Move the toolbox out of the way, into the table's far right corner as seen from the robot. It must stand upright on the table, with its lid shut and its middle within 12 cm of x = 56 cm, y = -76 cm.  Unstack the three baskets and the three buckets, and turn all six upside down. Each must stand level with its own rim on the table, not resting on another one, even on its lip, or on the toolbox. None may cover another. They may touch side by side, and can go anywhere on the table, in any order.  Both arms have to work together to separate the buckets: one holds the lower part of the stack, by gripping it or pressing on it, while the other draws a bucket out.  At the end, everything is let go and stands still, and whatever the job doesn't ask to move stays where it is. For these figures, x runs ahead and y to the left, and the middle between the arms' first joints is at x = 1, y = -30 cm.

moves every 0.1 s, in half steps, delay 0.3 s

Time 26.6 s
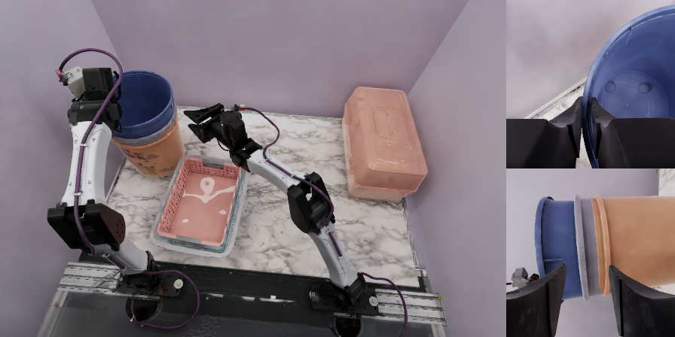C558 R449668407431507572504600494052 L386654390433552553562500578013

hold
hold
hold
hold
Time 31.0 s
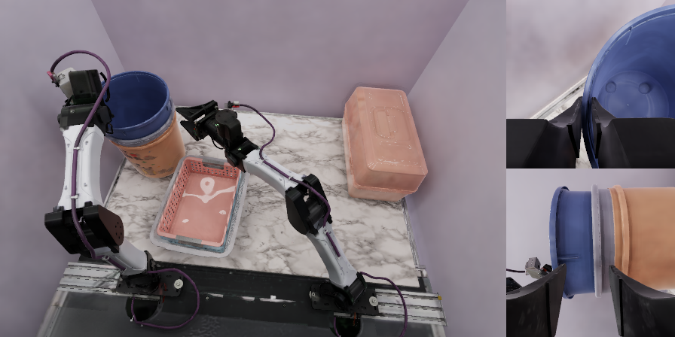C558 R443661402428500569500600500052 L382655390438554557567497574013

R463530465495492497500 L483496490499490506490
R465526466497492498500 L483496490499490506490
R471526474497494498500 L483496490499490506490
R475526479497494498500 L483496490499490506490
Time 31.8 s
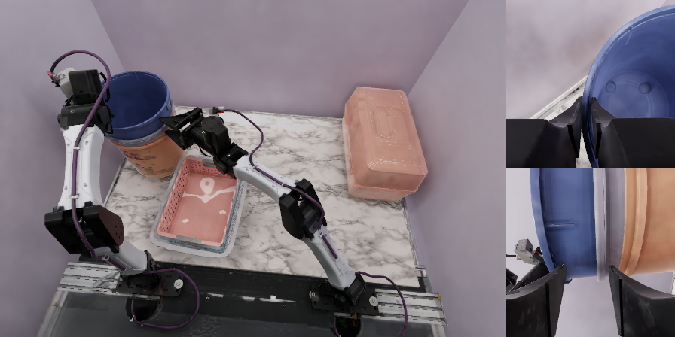C558 R434662392423502563501600498052 L382655390438554557567497574013

R482524492497498498489 L482496492499492506490
R483520497497498498489 L483496493499492506490
R486518504497498498481 L483496493499492506490
R487520506497500498488 L483496493499492506490
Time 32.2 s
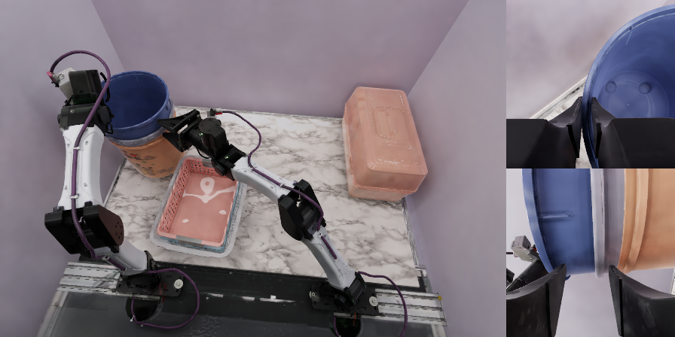C558 R432662390422502562501600498050 L382655389438554557566497575013

R488522505497500498478 L485496494499494506490
R491522504497500498485 L489496496499494506490
R492522502497500498485 L490496497500496504490
R493520500497500498494 L492496498
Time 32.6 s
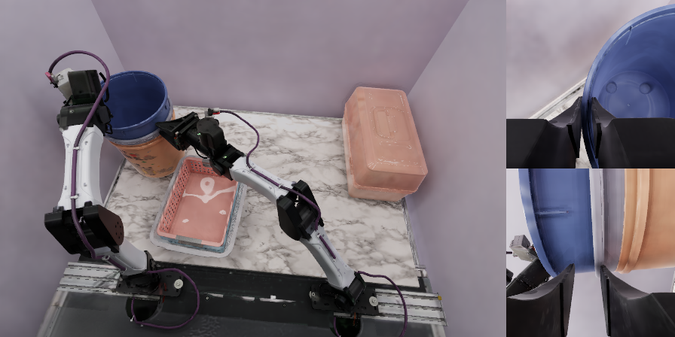C558 R430662390421502561502600498026 L381655389437554556565497576013

R495518501 L494496499
R495520501 L494496499
R495520501 L494496499
R495516501 L494496499
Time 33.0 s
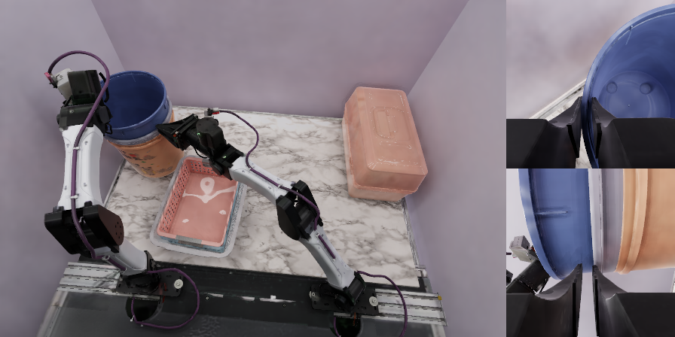C558 R430662390421502561502600498011 L381655389436553555564498576013

R496510500 L496498500
L497496501
hold
R500496500
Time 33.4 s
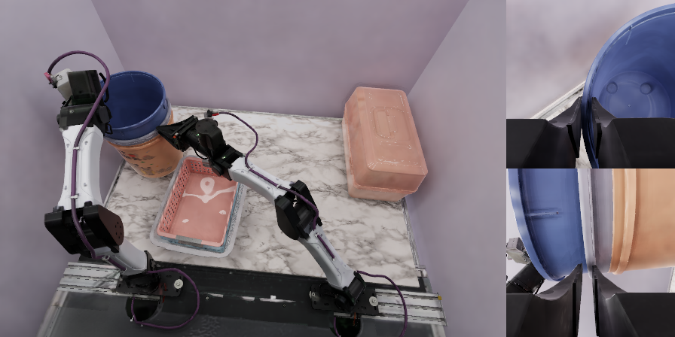C558 R429665391421504561503600497011 L380655388435553554563499577013

R502494501
R502494501
R502496501
R502496501
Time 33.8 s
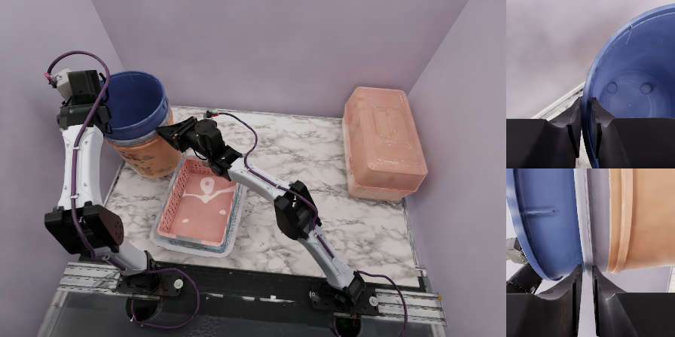C558 R429665390421504561503600497011 L380655388435553554563499577013

R502496501
R502496501
R502496501
hold
R502496501
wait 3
L498490496507500500490
L493482492517500498490
L491470488527500497490
L491458488537500496490
L498438499543502493490
L512418511551506492490
L521392519552508493490
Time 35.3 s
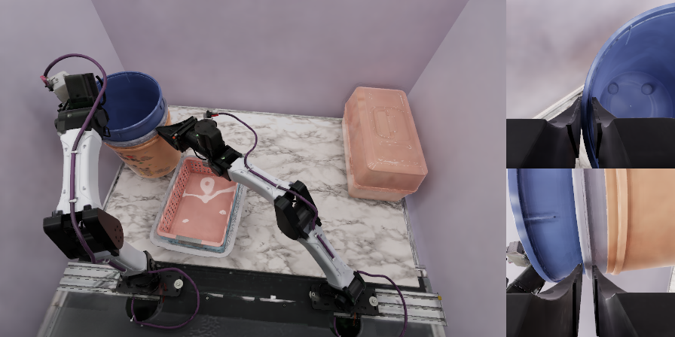C558 R429665390421504561503600497011 L378655385433551554562498579013

L531368523554510494490
L536342521557512494490
L536348521557512494490
L538340527561514494490
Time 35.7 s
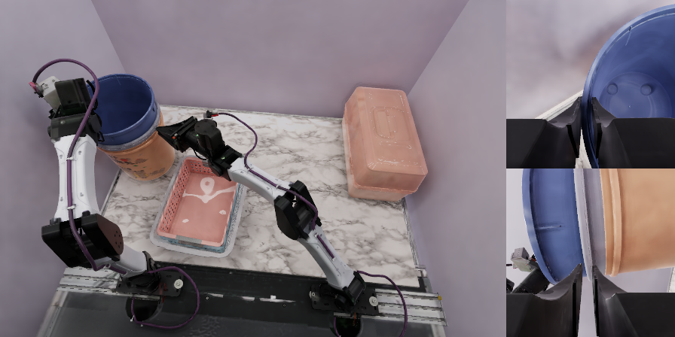C558 R429665390421504561503600497011 L374654381431550552558497581013

L541364538561514494490
L546350536566516494490
L547364539567516493490
L550348534570516495490
